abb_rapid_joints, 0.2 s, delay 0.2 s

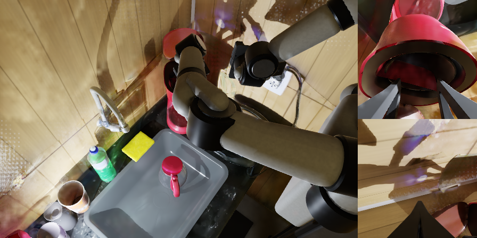R joints -142 16 -115 -109 -21 -42 -86, 353 -156 519, 55 -80 -25, -7 25 -96, 0. L joints -90 16 -83 -78 -47 -40 -40, 484 -64 367, 34 -14 -93, 38 93 0, 42. Camera 114 440 1064, 35 -43 -83, -78 -62 0
T_ROB_R: MoveAbsJ [-141.8,16.1,-115.3,-109.2,-21.4,-42.4,-86.1], vmax, fine, tool0;
T_ROB_R: g_MoveTo 0.0;
T_ROB_L: MoveAbsJ [-90.0,15.7,-83.2,-78.1,-46.5,-40.5,-40.0], vmax, fine, tool0;
T_ROB_L: g_MoveTo 42.3;

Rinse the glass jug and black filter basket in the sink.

T_ROB_L: MoveAbsJ [-87.6,13.7,-83.3,-75.5,-49.4,-40.3,-38.9], vmax, fine, tool0;
T_ROB_L: g_MoveTo 51.8;
